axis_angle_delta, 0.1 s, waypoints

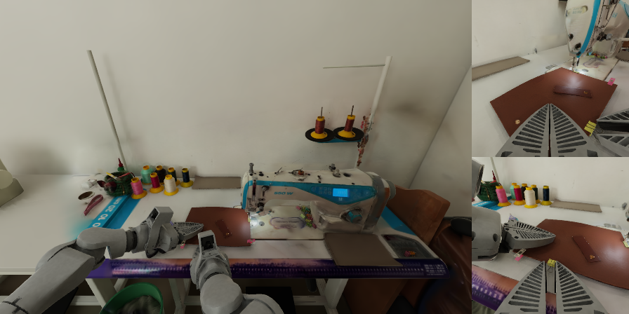R 314 130 22, 81 26 -53, 31 -95 0, 16. L 401 160 20, 60 -67 -44, -75 -67 -1, 0. Base. Camera -124 24 583, 89 0 -45, 0 -100 0

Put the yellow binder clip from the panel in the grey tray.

right position: 0.1 0.0 0.1; rotation: 0.10 0.55 0.83 0.6; gripper: 0.0
left position: -0.2 0.1 -0.5; rotation: -0.15 0.97 0.19 0.2
base: -0.1 0.0 0.0
